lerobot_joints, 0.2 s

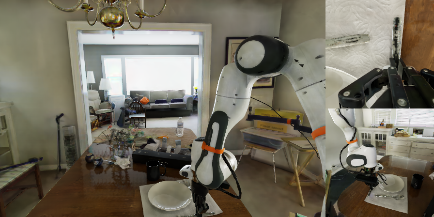R joints -17 28 4 -147 -6 175 -58, 417 -81 16, 0 2 -100, -75 66 1, 11. Camera 138 536 611, 60 -78 -18, -79 -61 -1
{"j1.pos": -17.2, "j2.pos": 27.7, "j3.pos": 4.2, "j4.pos": -146.9, "j5.pos": -5.5, "j6.pos": 175.2, "j7.pos": -57.9, "grip.pos": 12}

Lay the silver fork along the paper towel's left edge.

{"j1.pos": -15.2, "j2.pos": 27.1, "j3.pos": 2.5, "j4.pos": -147.6, "j5.pos": -6.6, "j6.pos": 175.7, "j7.pos": -57.1, "grip.pos": 0}
